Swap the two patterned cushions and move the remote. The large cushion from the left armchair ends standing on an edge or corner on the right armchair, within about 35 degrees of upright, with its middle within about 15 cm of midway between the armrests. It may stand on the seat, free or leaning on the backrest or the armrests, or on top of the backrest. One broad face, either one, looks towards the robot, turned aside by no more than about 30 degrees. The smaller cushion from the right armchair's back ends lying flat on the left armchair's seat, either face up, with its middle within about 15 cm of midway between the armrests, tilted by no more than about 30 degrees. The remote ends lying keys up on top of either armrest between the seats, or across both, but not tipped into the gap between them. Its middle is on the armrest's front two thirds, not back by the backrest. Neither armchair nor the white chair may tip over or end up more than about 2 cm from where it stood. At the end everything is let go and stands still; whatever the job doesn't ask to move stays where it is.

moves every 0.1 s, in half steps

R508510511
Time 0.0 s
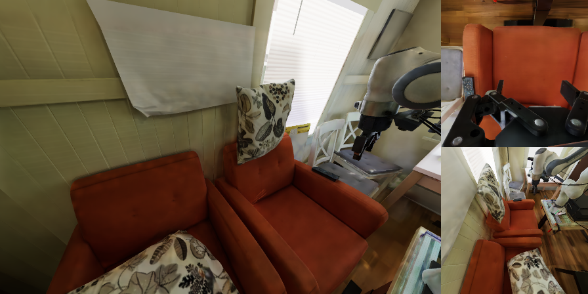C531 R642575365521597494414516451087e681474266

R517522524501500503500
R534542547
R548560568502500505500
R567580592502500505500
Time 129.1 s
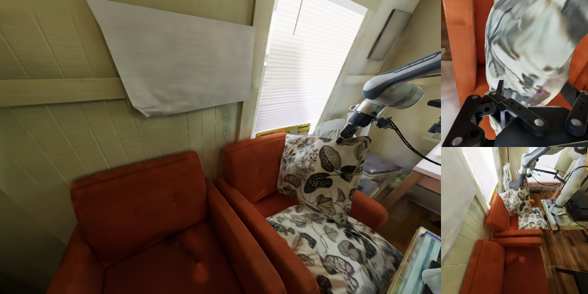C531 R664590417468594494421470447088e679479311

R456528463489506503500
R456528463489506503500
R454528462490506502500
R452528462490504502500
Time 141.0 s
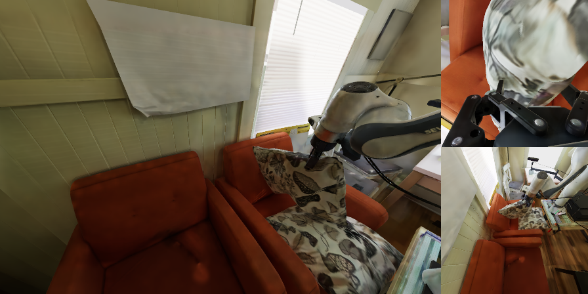C531 R602593378515594530440533427088e657474275

R511540474495510493500
R510540476495510493500
R510538476495510493500
R510540476495510493500
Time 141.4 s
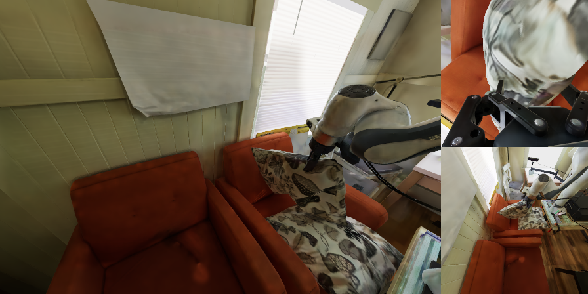C531 R601594376517593532442536427088e656475274

R509540478495508493500
R507540479495508493500
R507540479495508493500
R507540479495508493500
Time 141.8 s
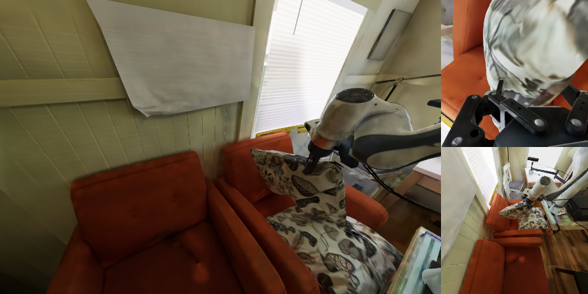C531 R599594374519592535443539428088e656475274

R504540480495508493500
R504540480495508493500
R503540481494508495500
R500540482494508495500
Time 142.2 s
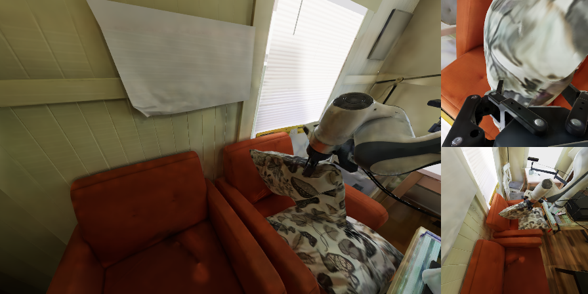C531 R598595372522590537445543428088e655475274

R500540482494508495500
R499542481491508495500
R496542482491508495500
R496542482491508495500
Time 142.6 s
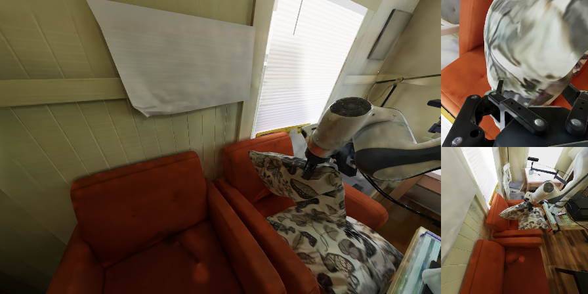C531 R596596370524588540448547429088e654475274

R496542482491508495500
R496540482490508497500
R496540482490508497500
R496540482490508497500
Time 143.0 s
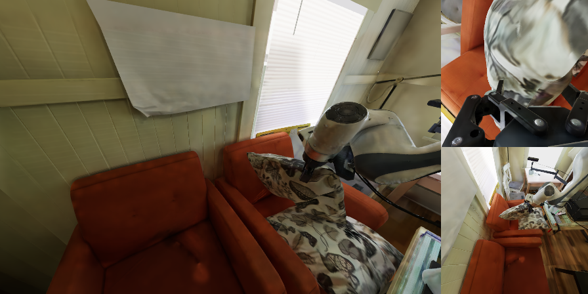C531 R594598368526587542450549429088e654475277

R496540482492508498500
R494540481492508498500
R494538481492508498500
R494538481491510500500
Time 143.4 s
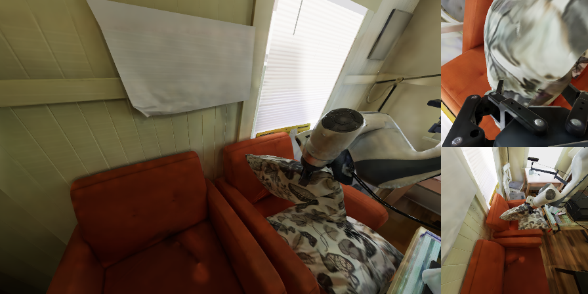C531 R593599367528585544453552429088e654475280

R494536481491510500500
R491536482491510500500
R491536482491510500500
R492532485489510503500
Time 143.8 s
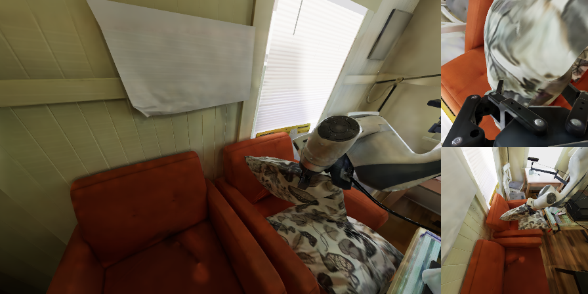C531 R591601365531583546456555429088e655475286

R493528487488512505500
R497524489489512508500
R497524489489514508500
R497524489491512509500
